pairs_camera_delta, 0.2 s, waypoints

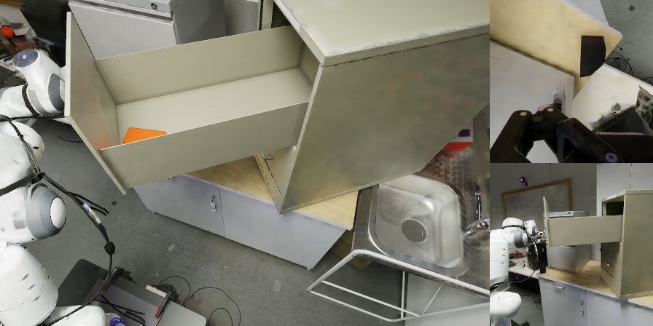R -609 -199 1128, 0 24 97, -99 12 -3, 79. Camera 1115, 2 -56 -83

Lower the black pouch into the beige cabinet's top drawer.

position x=-10 y=+2 z=+42 rotation rx=-1.2 ry=-1.3 rz=+2.2 grip=-1
